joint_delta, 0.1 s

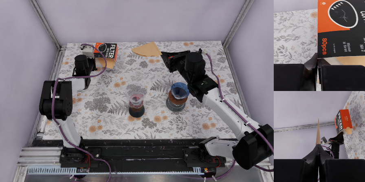R joints 25 71 59 0 5 91, 375 -98 337, 92 35 -18, -17 -7 -98, 0. L joints -3 108 57 34 0 3, 524 284 117, 96 -5 -29, -7 -100 -5, 2. Camera -181 9 953, 51 2 -86, 0 -100 -2

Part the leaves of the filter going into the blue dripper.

L543569485609583530498
